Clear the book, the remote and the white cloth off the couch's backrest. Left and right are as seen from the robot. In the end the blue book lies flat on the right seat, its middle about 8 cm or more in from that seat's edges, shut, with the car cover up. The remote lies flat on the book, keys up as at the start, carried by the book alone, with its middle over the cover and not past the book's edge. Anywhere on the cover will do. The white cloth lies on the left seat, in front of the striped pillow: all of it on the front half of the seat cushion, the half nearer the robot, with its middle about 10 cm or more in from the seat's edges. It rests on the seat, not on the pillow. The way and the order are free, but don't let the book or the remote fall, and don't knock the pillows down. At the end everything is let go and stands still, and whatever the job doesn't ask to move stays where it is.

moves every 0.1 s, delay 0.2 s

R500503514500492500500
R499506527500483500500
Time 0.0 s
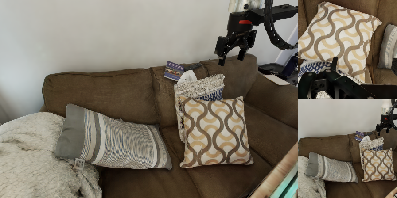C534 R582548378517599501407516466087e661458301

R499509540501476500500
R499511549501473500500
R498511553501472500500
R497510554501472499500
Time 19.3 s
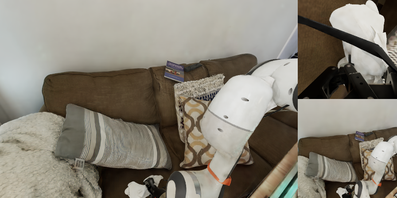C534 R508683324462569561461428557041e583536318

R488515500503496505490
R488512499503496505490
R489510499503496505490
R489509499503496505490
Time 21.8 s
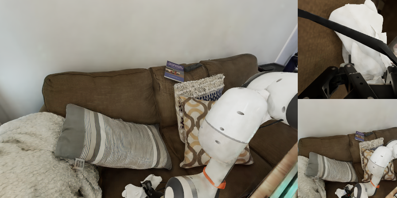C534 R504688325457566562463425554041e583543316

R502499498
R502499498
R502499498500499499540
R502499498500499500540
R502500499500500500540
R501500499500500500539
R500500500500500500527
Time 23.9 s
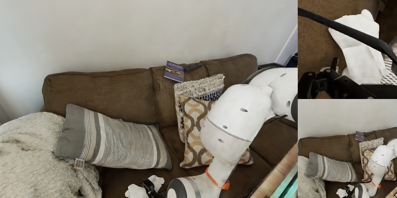C534 R507685320457567560461426555087e583538315

R519413492502503500500
R517437500502503499500
R515463504502503499500
R513486506502503498500e505484495
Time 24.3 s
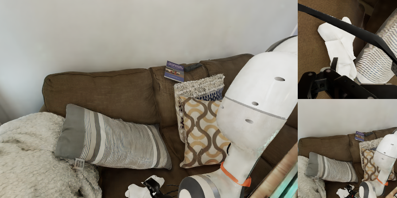C534 R509660312454566559462425554087e586518314

R510500505501504498500
R506505503501504498500
R503504503501504499500
R500503502501503499500
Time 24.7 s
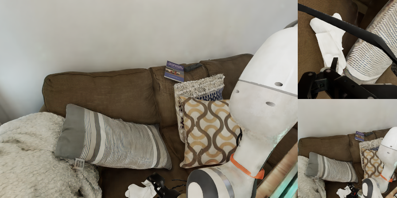C534 R512655313454566560461425554087e588511314

R498502501
R496501499
R495501499
R495501499
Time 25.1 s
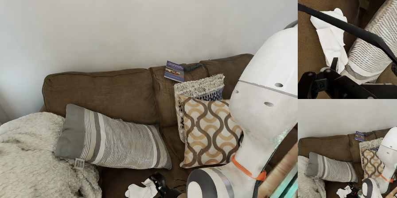C534 R513656314457567561462425555087e588511314

R497502500
R498503500
R500503501
R500503500
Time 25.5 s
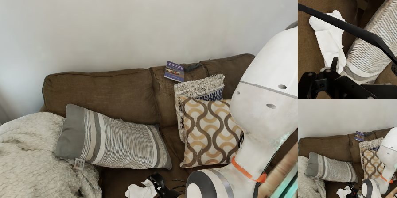C534 R512655314457566562463425554087e588511313

R500503500
R500502500
hold
hold
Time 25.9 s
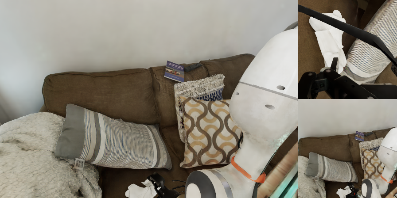C534 R512656314457566562462425554087e588511313

hold
hold
R502494514501504501460
R504488528503507502460
R506483540504509503460
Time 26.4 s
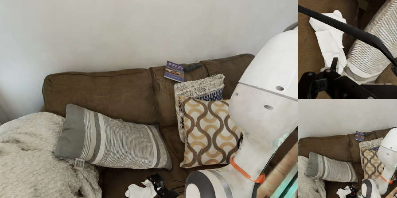C534 R512656314457566562462425554087e588512313

R505484534503508503470
R506480535503508503485
R506475537503509504494
R507470541504510505500
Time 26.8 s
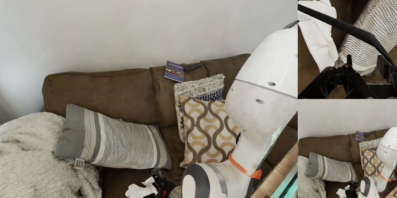C534 R513655325463563568467422554041e588511316

R506473532503508505500
R508472534503508505500
R510472536504509505500
R512470541504511505500
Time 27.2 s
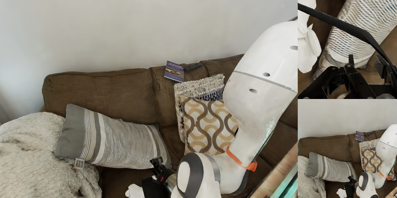C534 R514651335467560573473420553041e589510318

R511474532503509505500
R511473534503509506500
R511472536504509506500
R512470541505511506500
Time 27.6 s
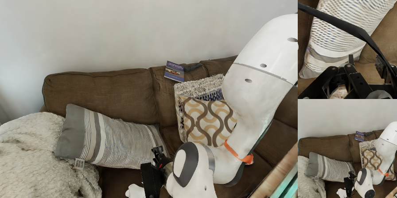C534 R515646347474556579480417552041e590508320

R510474532503508506500
R509473533503509506500
R509473535504510507500
R510471541505511507500
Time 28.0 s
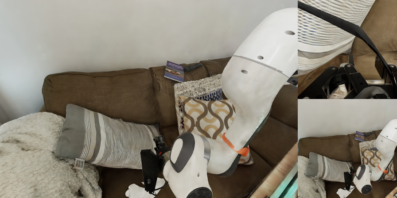C534 R517641357479552583485415550041e591506322

R507475532504508507500
R506475533503509507500
R507474535504510507500
R507471541505511507500
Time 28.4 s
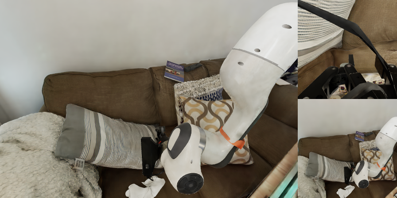C534 R519637367486548587492412547041e592505325

R505475532504508507500
R505476533504508507500
R506475535504509507500
R507472540505511507500
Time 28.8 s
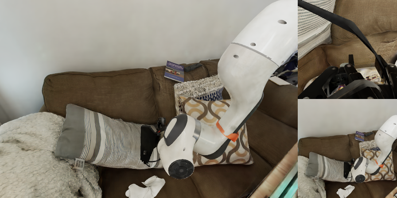C534 R521632378493544590498410544041e593505327

R505476532504509506500
R504475534504509506500
R505475536505509506500
R505473541505510506500
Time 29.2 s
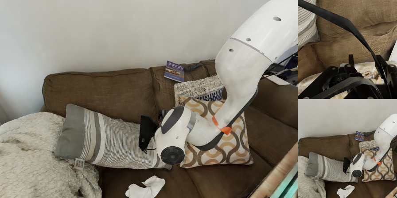C534 R523627390501540592506408540041e594505330

R504478532504508505500
R504478534504508505500
R504478536505509505500
R504476541506510504500
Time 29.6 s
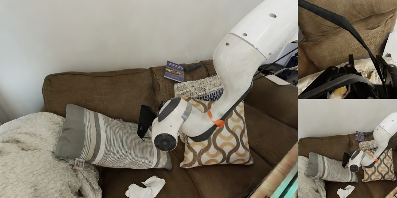C534 R524622400507537593512407536041e595505332

R502481533505508504500
R502483535505508503500
R502485537505509503500
R503483543506510503500
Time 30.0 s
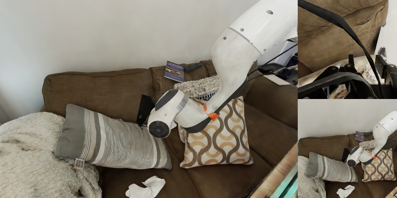C534 R526616410515533593518406530041e595505335

R500487535505508503500
R501488537505508503500
R503488539505508504500
R505486544506510504500
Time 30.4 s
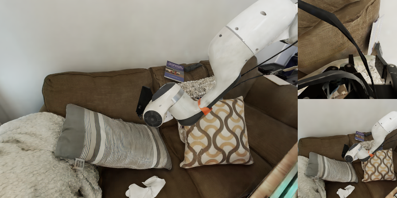C534 R528612421523529593522406525041e595507337

R503489536505508503500
R504490538505508503500
R506492539505508503500
R508491544506509503500
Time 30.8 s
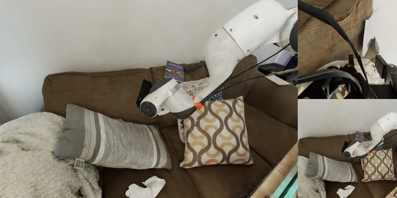C534 R532608433531526591527405518041e595512341

R505492536505507503500
R507495538505506503500
R510497539505507503500
R512497541505507502500
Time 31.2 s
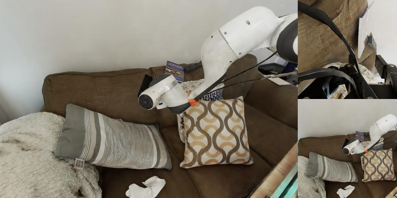C534 R535607443537524590530405513041e595516345

R509497535505506502500
R507497532505505502500
R506497528505505502500
R504496525504504502500
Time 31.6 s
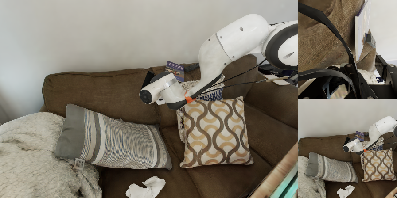C534 R540608453543523587532406509041e596521348

R503496522504503502500
R502495519504503502500
R501495517504502501500
R500495515503502501500
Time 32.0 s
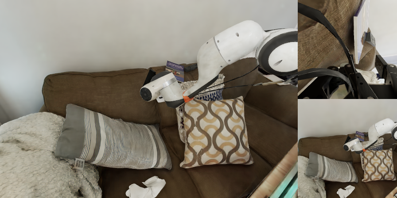C534 R543609460547521586534406505041e597526351

R500495514503502501500
R500494514503501501500
R500494514503501501500
R499494511503501501500
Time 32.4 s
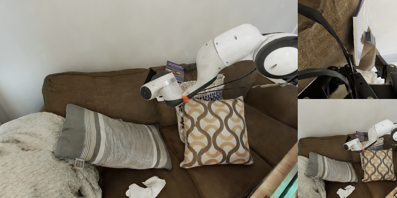C534 R544609462548521585534406504040e597529352

R497494509503500501500
R496493507503500501500
R496493505503500501500
R496493505
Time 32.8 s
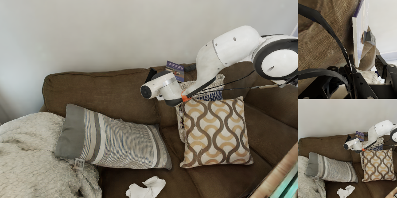C534 R545609464549521585534406503040e597530353

R496493505
R497494504
R497496502
R498497501
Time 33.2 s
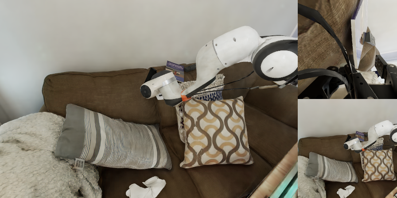C534 R545608465549520585535406502040e597531353

R498499499
hold
hold
hold
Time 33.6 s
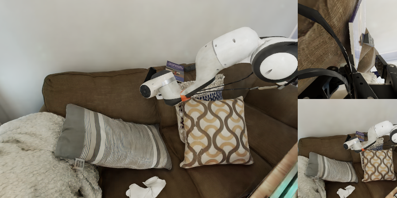C534 R544607466549519585535406501040e597532353

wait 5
R505505509
R509511518
R512516527
R513520533
R511518532
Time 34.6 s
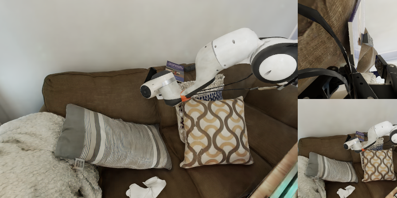C534 R546608468550518585534406500040e597534354

R508513530499498500500
R506506525
R503501522499497499500
R500499517499497499500
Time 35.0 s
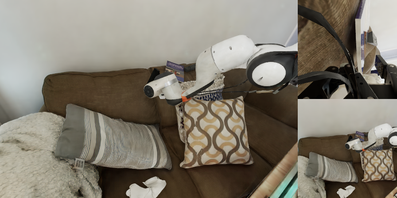C534 R552613476552519584535406499040e599538357

R500499516499497499500
R500499515499496499500
R501500515499496499500
R500501513499496499500
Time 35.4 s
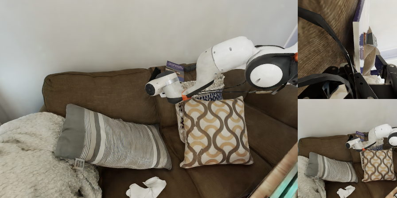C534 R553612478552518583535406499040e600540358

R500500513499496499500
R500500513499496499500
R501499514499496499500
R501499514499496499500
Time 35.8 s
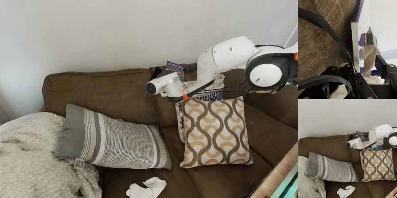C534 R555612480552519583536407499040e601540359

R499499513499496498500
R497499511499496498500
R496499509499496498500
R495499508500496499500
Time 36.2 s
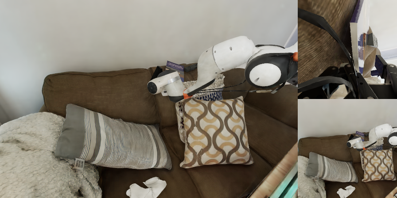C534 R556612482552519583535406499040e601540360

R496499508500496499500
R496499508500496499500
R497499507500496499500
R498500506
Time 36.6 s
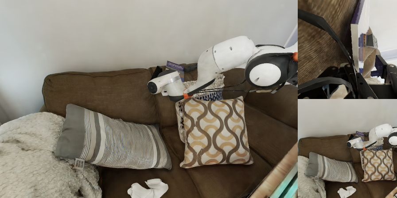C534 R556612482551519584535406500040e601540360

R499500503
hold
hold
R500501498
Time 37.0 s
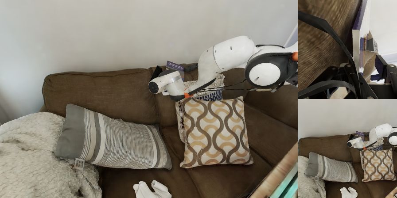C534 R555611484549518585534406501040e602540360

R500501498
R500501498
R500501498
hold
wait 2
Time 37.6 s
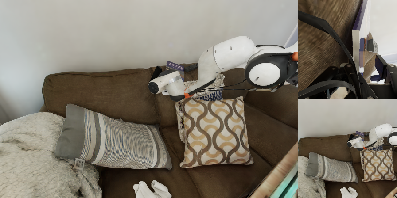C534 R555611484549518585534406501040e602540360

hold
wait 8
R500498499500501500460
R500497499500501500460
R500494498500501500460
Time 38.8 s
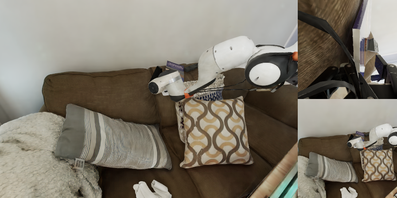C534 R555612484549519585534406501040e602540360

R500491498500501500476
R498490497500500500485
R497490496499500500486
R496490494499499500487
